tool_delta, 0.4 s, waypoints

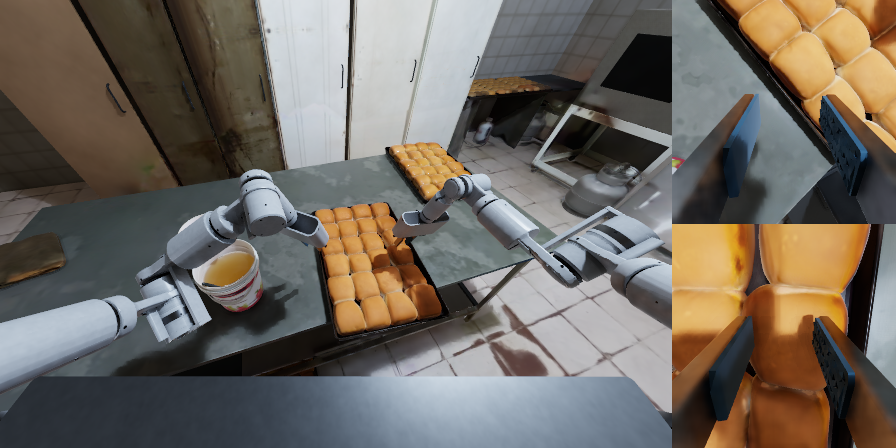R 252 656 558, -17 96 24, 96 11 25, 36. L -68 530 441, 23 92 32, 88 -6 -47, 36. Base. Camera 752, 0 71 71, 100 0 0

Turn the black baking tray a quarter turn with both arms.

R440573478509483509501 L500500500500500500501 B500500498
